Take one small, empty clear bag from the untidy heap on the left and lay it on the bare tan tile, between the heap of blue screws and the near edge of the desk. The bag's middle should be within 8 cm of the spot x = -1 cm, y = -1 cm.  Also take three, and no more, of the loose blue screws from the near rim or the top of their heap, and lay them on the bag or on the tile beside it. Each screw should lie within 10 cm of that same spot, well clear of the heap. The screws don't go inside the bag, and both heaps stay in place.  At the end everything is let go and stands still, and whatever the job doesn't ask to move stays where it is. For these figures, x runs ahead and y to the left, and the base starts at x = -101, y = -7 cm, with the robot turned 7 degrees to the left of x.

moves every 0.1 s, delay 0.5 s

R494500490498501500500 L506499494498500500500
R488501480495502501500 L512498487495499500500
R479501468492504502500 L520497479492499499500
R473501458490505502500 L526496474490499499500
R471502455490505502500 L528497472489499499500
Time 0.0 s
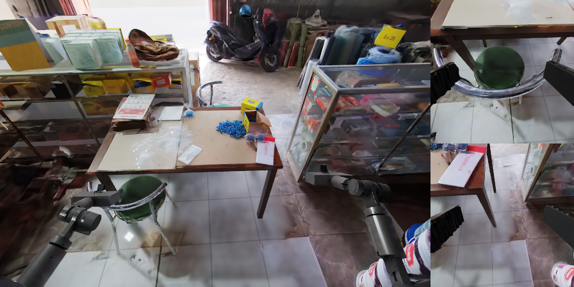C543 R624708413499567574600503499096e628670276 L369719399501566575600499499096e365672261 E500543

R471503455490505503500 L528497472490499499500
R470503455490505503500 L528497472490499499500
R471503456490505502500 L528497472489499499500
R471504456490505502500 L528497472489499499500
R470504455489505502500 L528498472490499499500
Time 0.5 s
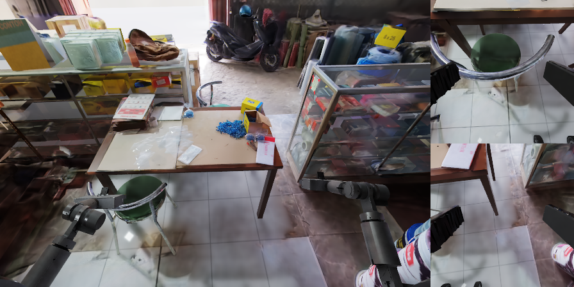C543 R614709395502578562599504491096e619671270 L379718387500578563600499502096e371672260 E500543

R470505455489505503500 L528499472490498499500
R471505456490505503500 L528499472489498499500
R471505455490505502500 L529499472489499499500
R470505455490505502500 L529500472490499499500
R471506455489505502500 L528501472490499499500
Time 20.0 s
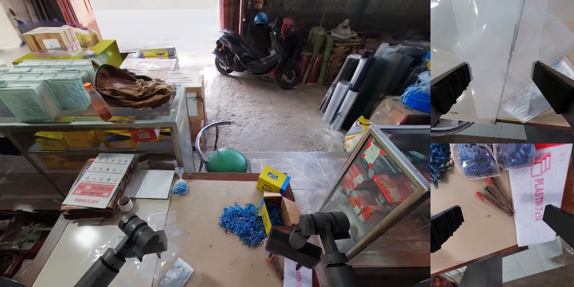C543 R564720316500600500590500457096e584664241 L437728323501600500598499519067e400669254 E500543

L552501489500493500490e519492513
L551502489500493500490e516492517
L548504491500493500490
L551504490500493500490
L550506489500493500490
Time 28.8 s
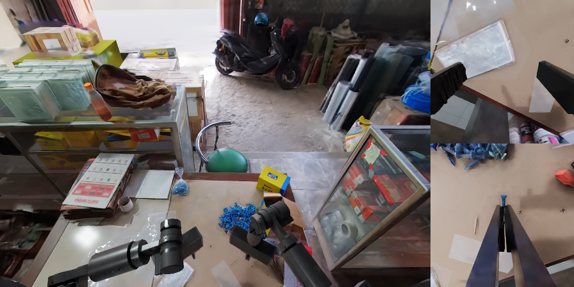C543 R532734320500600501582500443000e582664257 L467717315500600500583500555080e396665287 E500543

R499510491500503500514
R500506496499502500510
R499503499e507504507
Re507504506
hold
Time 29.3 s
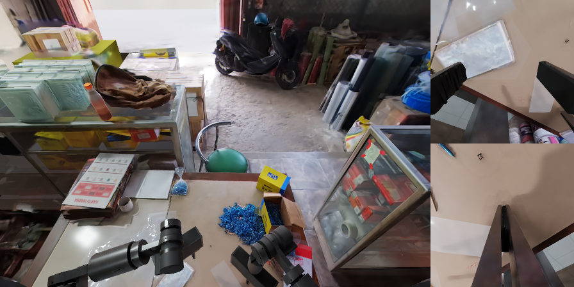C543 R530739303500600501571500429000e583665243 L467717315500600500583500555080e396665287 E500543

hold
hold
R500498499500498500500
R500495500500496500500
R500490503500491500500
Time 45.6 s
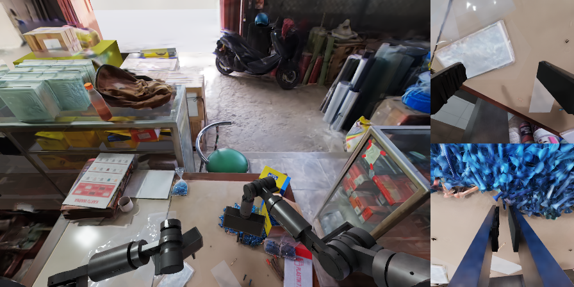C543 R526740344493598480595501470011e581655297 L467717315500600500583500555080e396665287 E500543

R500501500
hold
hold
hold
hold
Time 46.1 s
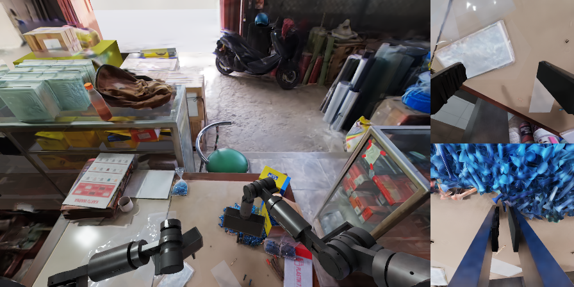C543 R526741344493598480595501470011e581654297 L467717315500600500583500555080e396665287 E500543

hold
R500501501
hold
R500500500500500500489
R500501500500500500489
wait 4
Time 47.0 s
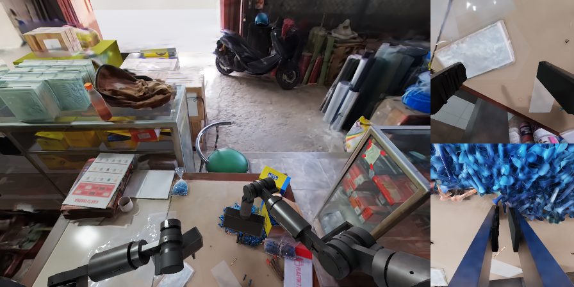C543 R526741344493598480595501470007e581654297 L467717315500600500583500555080e396665287 E500543

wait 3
R499497496
R498494491
R495492484
R493492478
R496496486
R499499496
hold
hold
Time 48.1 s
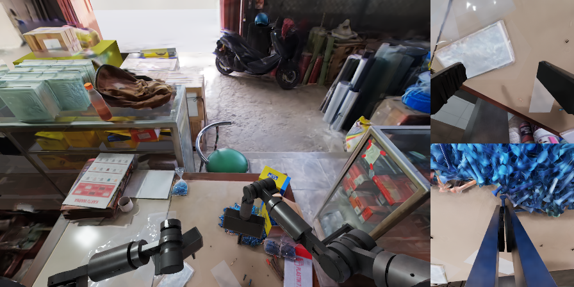C543 R525739340493598480595501470002e581656295 L467717315500600500583500555080e396665287 E500543

hold
R500500491500502500499
R499500482500503500499
R499500467499505500499
R499499455499507500499
R499502455500507500499
R499504459500506500499
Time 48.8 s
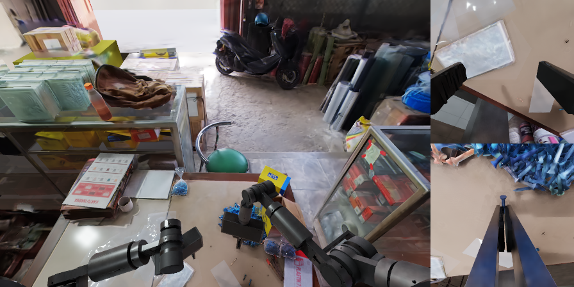C543 R523738336493598481595501469002e581658289 L467717315500600500583500555080e396665287 E500543

R499506470500504500499
R499508479500503500499
R499507489500502500514
R500505496499501500509
R500503499
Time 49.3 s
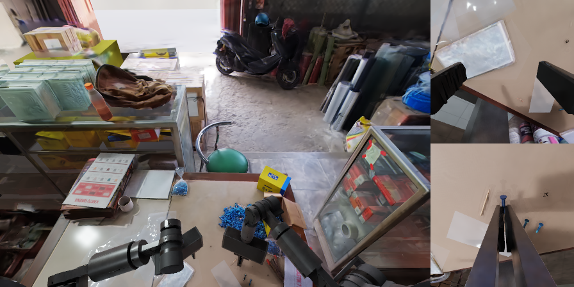C543 R523738315491598481591501458002e583664273 L467717315500600500583500555080e396665287 E500543

hold
hold
hold
R501493500
R501487500
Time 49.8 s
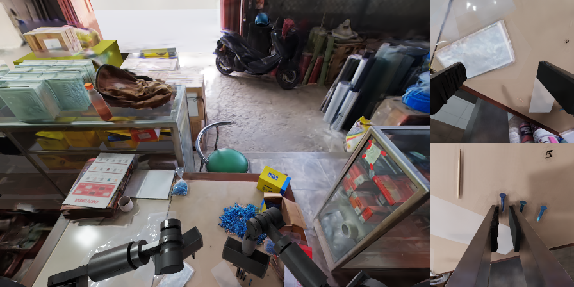C543 R522741310490598481589500455012e584665266 L467717315500600500583500555080e396665287 E500543

R508478500500500500508
R515470499500500500508
R525473499500500500509
R533477498500500500507
R538483498500500500507
R540488498500500500505
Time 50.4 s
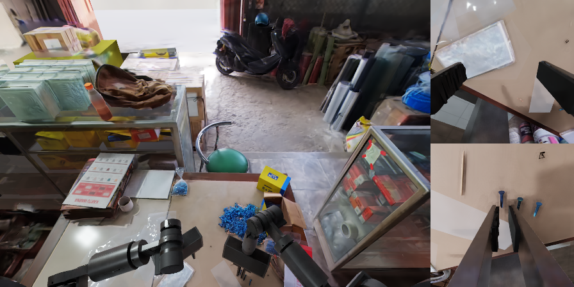C543 R524735310490598481589500455016e586666265 L467717315500600500583500555080e396665287 E500543

R533492498
R524496498
R512499499
R504500500
hold
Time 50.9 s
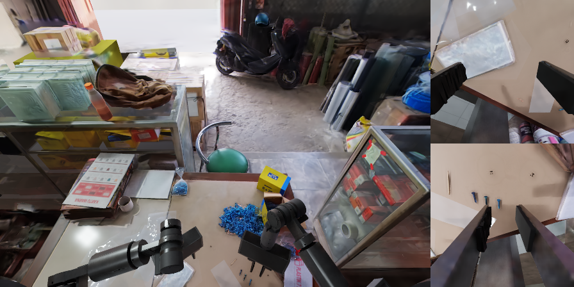C543 R539724308490598480589500455029e593669262 L467717315500600500583500555080e396665287 E500543

hold
hold
hold
hold
hold
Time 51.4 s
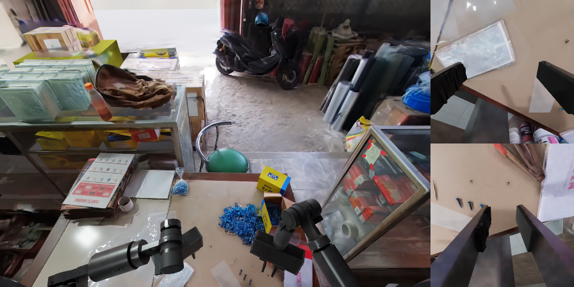C543 R547722308490598480589500455030e599670260 L467717315500600500583500555080e396665287 E500543

hold
hold
hold
hold
hold
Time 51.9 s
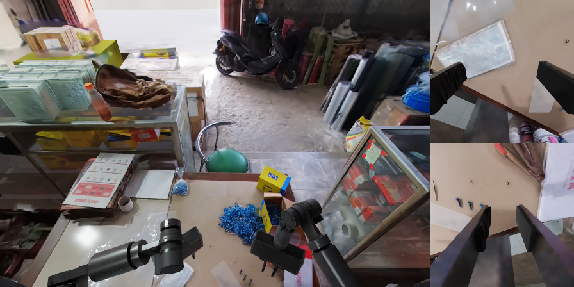C543 R547722308490598480589500455030e599670260 L467717315500600500583500555080e396665287 E500543

hold
hold
hold
hold
hold
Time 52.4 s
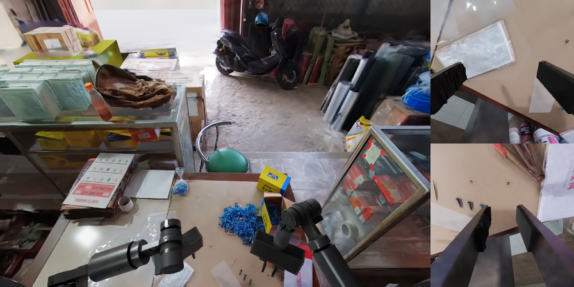C543 R547722308490598480589500455030e599670260 L467717315500600500583500555080e396665287 E500543

done
